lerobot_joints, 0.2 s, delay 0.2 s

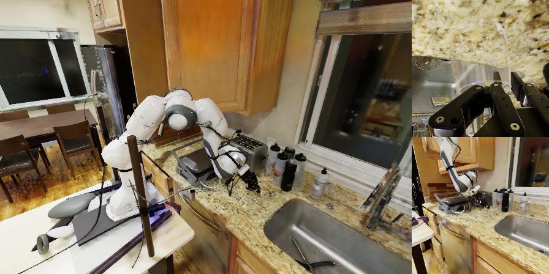R joints -55 39 22 -113 -122 155 139, 559 -375 335, 39 -55 -74, 88 46 12, 16. Camera -226 -831 1089, 58 69 -44, 76 -65 0
{"j1.pos": -55.1, "j2.pos": 39.5, "j3.pos": 22.2, "j4.pos": -113.1, "j5.pos": -122.1, "j6.pos": 154.6, "j7.pos": 138.5, "grip.pos": 19}

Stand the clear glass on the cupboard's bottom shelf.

{"j1.pos": -54.8, "j2.pos": 40.6, "j3.pos": 22.0, "j4.pos": -112.1, "j5.pos": -123.3, "j6.pos": 154.4, "j7.pos": 139.3, "grip.pos": 0}
